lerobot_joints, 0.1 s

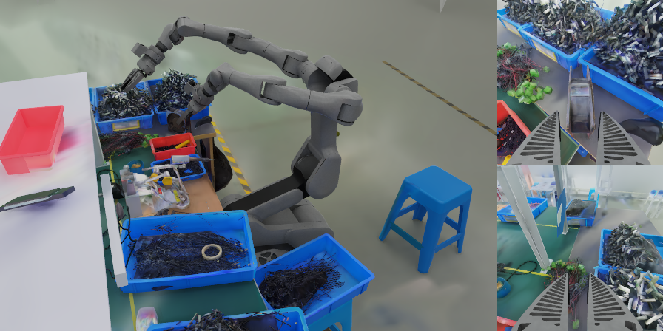R joints 25 -59 -93 -53 72 -54 27, 778 -483 261, 76 13 -64, 17 -99 0, 34. L joints -18 -24 101 -46 -126 44 22, 533 -395 97, 39 -52 -77, -80 -60 1, 70. Camera 886 1480 1111, -28 -77 -56, -94 34 0
{"right_j1.pos": 25.2, "right_j2.pos": -58.8, "right_j3.pos": -93.4, "right_j4.pos": -52.7, "right_j5.pos": 72.3, "right_j6.pos": -53.8, "right_j7.pos": 27.0, "right_grip.pos": 28, "left_j1.pos": -17.9, "left_j2.pos": -23.7, "left_j3.pos": 100.9, "left_j4.pos": -46.5, "left_j5.pos": -126.0, "left_j6.pos": 44.0, "left_j7.pos": 22.1, "left_grip.pos": 59}

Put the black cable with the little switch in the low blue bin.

{"right_j1.pos": 25.2, "right_j2.pos": -58.8, "right_j3.pos": -93.4, "right_j4.pos": -52.7, "right_j5.pos": 72.3, "right_j6.pos": -53.8, "right_j7.pos": 27.0, "right_grip.pos": 28, "left_j1.pos": -18.2, "left_j2.pos": -22.4, "left_j3.pos": 100.3, "left_j4.pos": -48.8, "left_j5.pos": -126.6, "left_j6.pos": 43.9, "left_j7.pos": 23.4, "left_grip.pos": 60}
